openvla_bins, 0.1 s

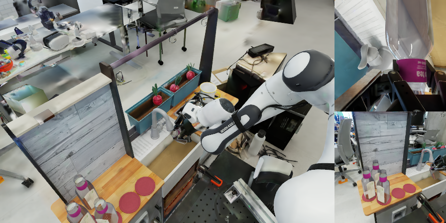R 38 110 1073, -55 39 73, 21 92 -33, 40. Camera 919, 0 -71 -71

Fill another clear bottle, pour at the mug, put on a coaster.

127 127 130 127 129 128 0
